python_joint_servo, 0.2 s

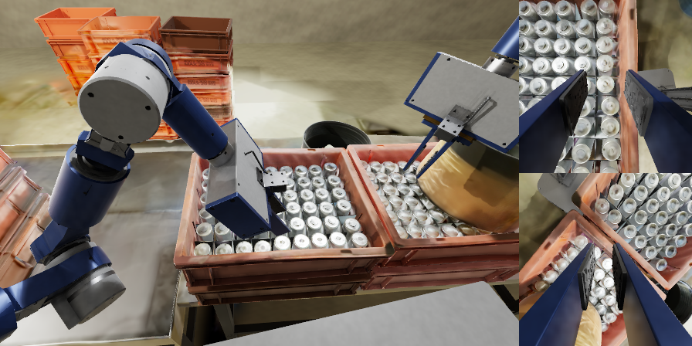R joints 21 34 7 -91 118 106 -81, 379 -356 411, -6 27 -96, 82 56 11, 16. L joints -140 -122 143 -96 -45 113 4, 355 -95 354, -7 -48 -88, -99 13 0, 36. Torso joints 548. Base. Head -11 46. Camera 118 -11 721, 69 -14 -71, -20 -98 1
right.servo_j([0.364, 0.597, 0.121, -1.595, 2.059, 1.843, -1.412])
right.gripper.move(0.016)
left.servo_j([-2.449, -2.127, 2.494, -1.676, -0.790, 1.973, 0.077])
left.gripper.move(0.036)
torso.move(0.548)
base.move(0.000, 0.000, 0.000)
head.move(-0.201, 0.797)

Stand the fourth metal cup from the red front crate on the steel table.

right.gripper.move(0.015)
left.servo_j([-2.359, -2.070, 2.564, -1.722, -0.744, 1.922, 0.103])
left.gripper.move(0.035)
